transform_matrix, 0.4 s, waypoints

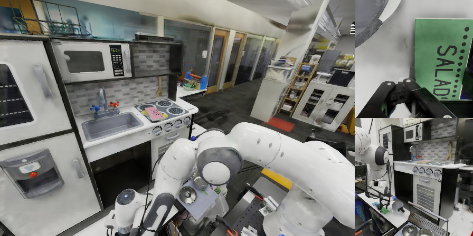R 443 474 16, -1 10 -100, -100 -3 1, 65. Camera 79 524 907, 66 -58 -48, -63 -77 6
matrix: 0.027 -1.000 -0.015 0.443 -0.995 -0.028 0.096 0.474 -0.096 0.012 -0.995 0.016; gripper: 0.065

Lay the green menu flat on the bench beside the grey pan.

matrix: 0.032 -0.999 -0.011 0.448 -0.994 -0.033 0.100 0.475 -0.100 0.008 -0.995 0.010; gripper: 0.025
